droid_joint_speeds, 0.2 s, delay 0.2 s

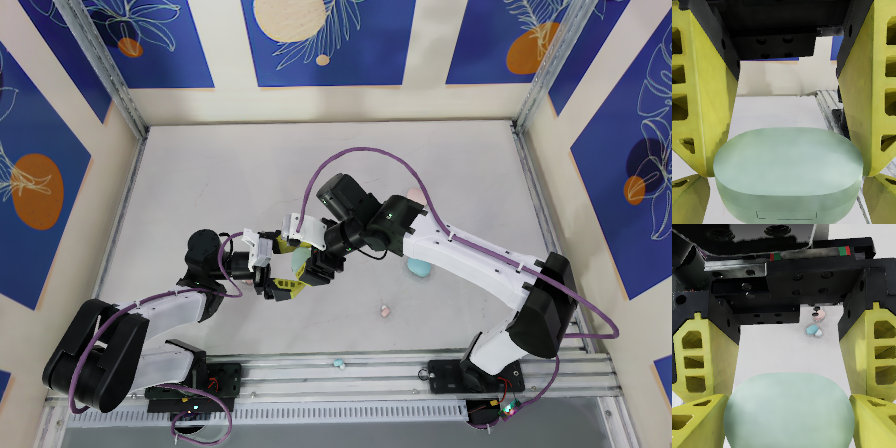R joints 54 88 79 -43 -25 -24, 182 59 227, -1 70 -71, 100 -4 -4, 60. L joints -21 72 16 56 69 1, 182 63 202, -1 -100 -1, -100 1 0, 75. Camera -179 -9 961, 52 0 -86, -2 -100 -1

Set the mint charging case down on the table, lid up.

[-0.04, -0.02, 0.08, -0.11, -0.02, -0.03, 0.43, 0.34, -0.12, -0.06, -0.06, 0.33, 0.00, 0.17]
